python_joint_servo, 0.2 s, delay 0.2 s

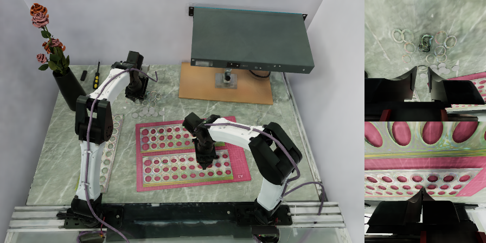R joints 43 103 63 -50 0 38, 191 -102 20, 0 0 -100, 8 -100 0, 0. L joints -14 136 119 -52 -1 -1, 502 181 42, 35 -7 -93, -22 -98 -1, 31. Camera -170 6 949, 52 -2 -85, -2 -100 1
right.servo_j([0.743, 1.794, 1.097, -0.875, -0.002, 0.664])
right.gripper.move(0.000)
left.servo_j([-0.250, 2.376, 2.072, -0.909, -0.022, -0.021])
left.gripper.move(0.031)

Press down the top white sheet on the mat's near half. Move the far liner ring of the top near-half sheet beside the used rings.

right.servo_j([0.743, 1.791, 1.078, -0.876, -0.001, 0.664])
left.servo_j([-0.238, 2.419, 2.124, -0.849, -0.007, -0.005])
left.gripper.move(0.020)
